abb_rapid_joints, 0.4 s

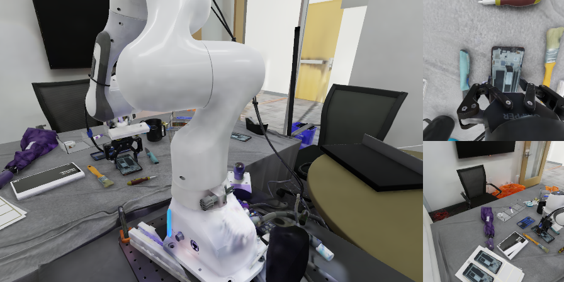R joints -11 32 9 -131 -16 161 11, 510 2 5, -2 0 -100, 2 100 0, 76. Camera -315 224 433, 72 -58 -38, -63 -78 0
MoveAbsJ [-11.2,31.7,9.1,-130.8,-15.7,160.8,11.1], vmax, fine, tool0;
g_MoveTo 76.1;

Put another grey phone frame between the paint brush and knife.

MoveAbsJ [-11.1,31.5,9.0,-131.1,-15.9,161.7,11.4], vmax, fine, tool0;
g_MoveTo 56.2;
